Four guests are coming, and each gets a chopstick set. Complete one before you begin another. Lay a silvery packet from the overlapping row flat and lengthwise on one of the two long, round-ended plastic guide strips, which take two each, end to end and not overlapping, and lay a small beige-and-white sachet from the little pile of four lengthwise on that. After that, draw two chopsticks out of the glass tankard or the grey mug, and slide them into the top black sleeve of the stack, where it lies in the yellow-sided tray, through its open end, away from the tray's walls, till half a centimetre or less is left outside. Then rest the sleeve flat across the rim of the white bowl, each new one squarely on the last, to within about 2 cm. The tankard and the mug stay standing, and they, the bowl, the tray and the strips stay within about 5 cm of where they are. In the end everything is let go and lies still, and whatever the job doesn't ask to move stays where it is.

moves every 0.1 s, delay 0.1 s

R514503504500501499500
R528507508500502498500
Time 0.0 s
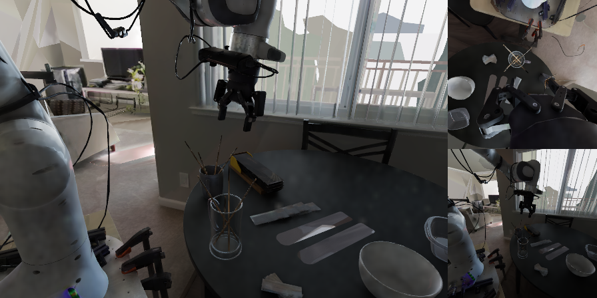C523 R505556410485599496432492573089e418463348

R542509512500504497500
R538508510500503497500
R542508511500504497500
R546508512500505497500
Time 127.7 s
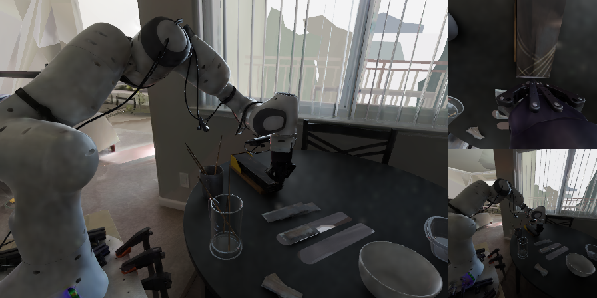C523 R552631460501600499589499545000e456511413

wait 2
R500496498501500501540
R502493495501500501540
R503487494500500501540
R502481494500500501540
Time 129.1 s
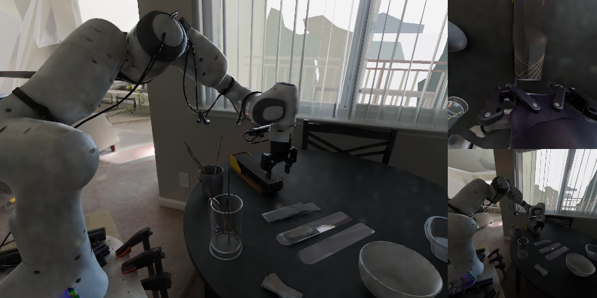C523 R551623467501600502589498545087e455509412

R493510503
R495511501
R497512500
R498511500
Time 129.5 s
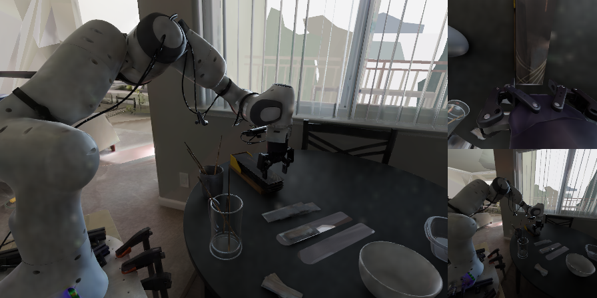C523 R549625468500600501590499544089e454510413

R499511499
R500511500
R501511500
R501509501
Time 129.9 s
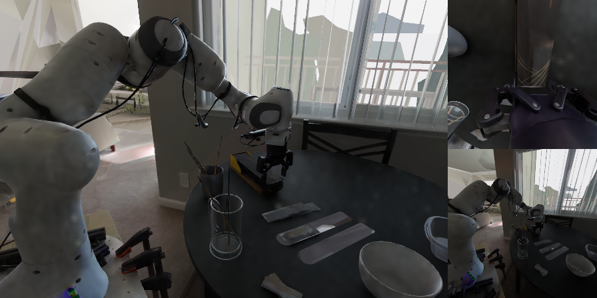C523 R548628468500600500590500545089e454511414

R502506501
R502504501
R503502501
R502501501
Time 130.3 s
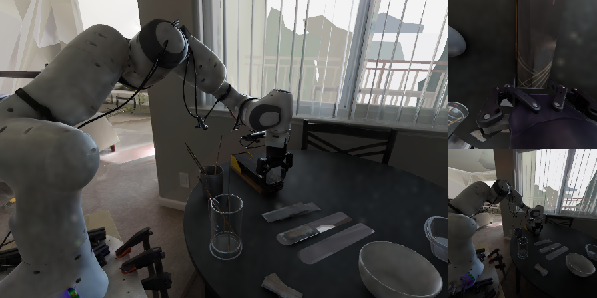C523 R548630468500600499589501545089e454512414

R502501501
hold
hold
hold
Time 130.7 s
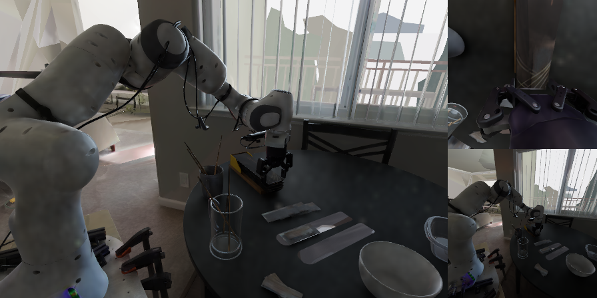C523 R548630468500600500590500544089e455512414

hold
hold
R500500499500500500460
R500500500500500500460
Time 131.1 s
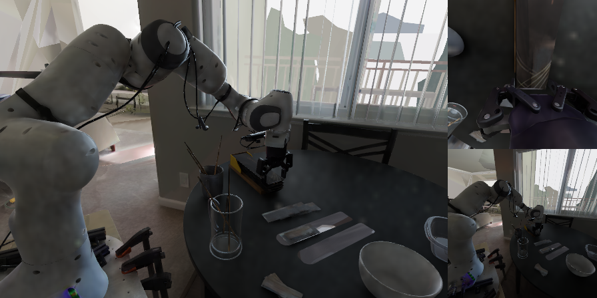C523 R548630468500600500589500545088e455512414

R500500500500500500460
R500500499500500500460
R499500499500500500460
R499500499500500500460
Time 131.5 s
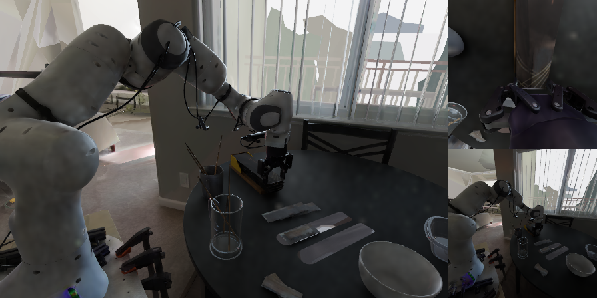C523 R548630468500600500589500545078e455512414

R501489497
R502478495
R504458487500502500490
R504440480500505501490
R502444467501510502490
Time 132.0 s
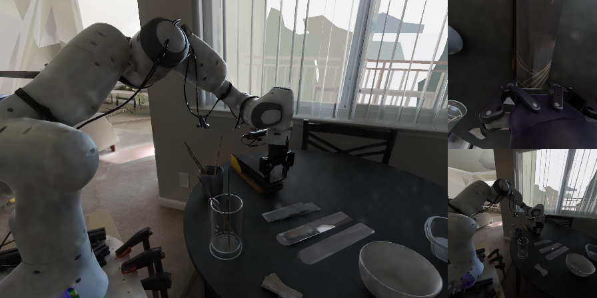C523 R551626467502600499590498544078e455510413

R497456456501514503490
R493471448500517504490
R490483445500518504490
R490488445500518504490
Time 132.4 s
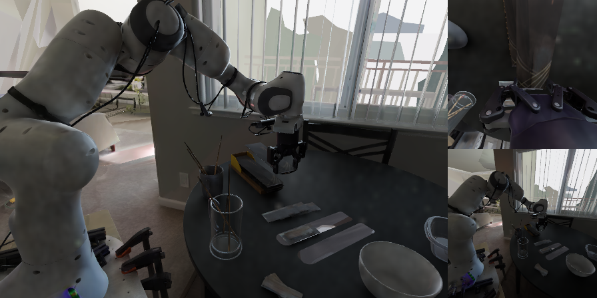C523 R556613457503600500595497532078e454502408

R491489447500519503490
R492489449501519502490
R493489450502519502490
R494489451503519501490
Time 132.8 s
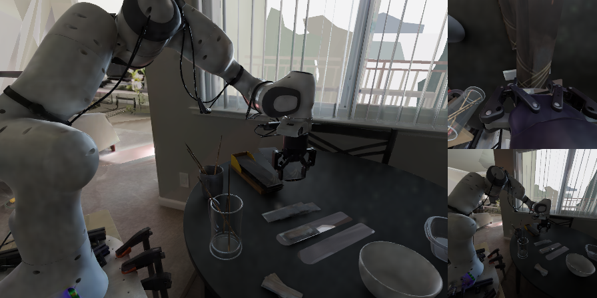C523 R558612441502600497599499514078e454498405

R495490451503519501490
R496490452504520501490
R496491453504520501490
R497491454505520501490
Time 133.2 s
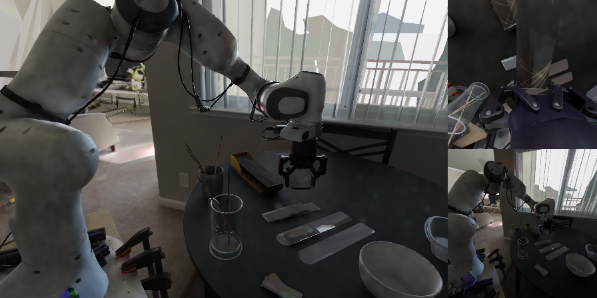C523 R560611426501600496600498496078e454494402

R497491455505520501490
R497492455505520500490
R497492455505520500490
R498492456505520500490
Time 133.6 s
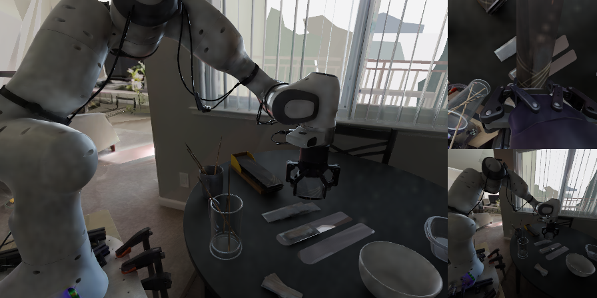C523 R563610411501600496597498477078e455492399

R498492456505520500490
R499492456505520500490
R499493456505520500490
R499493457505520500490
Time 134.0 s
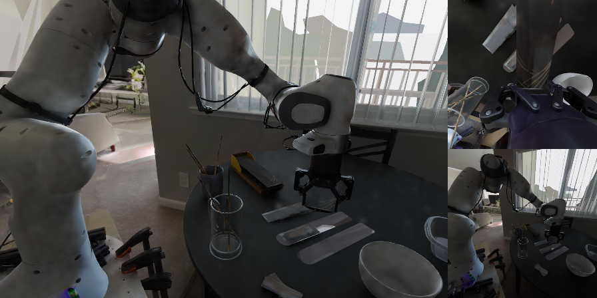C523 R565609396500600495591498459078e457491396

R500494458505520499490
R500494458505520499490
R501494458505520499490
R501495457505520499490
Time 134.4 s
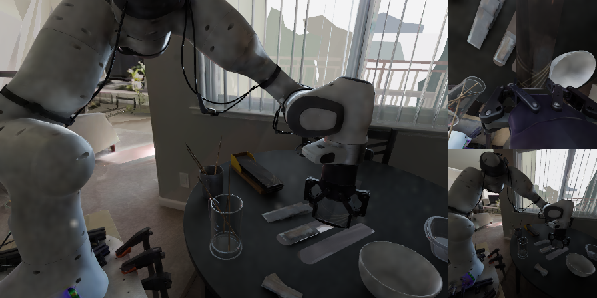C523 R567608381500600496582497443078e460490393

R502496457505520499490
R503497457504520499490
R503498457504520500490
R504500457504520500490
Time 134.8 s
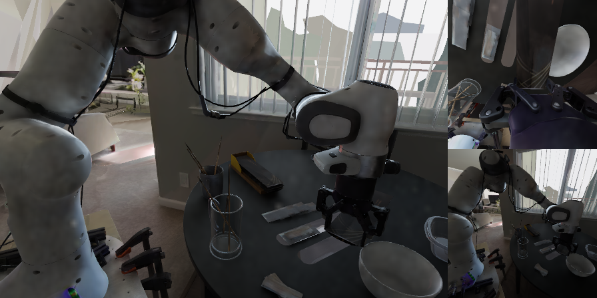C523 R570608367501600497569497428078e464490389

R504502457504520500490
R504509463503518500490
R505513470503516500490
R505516479503513500490
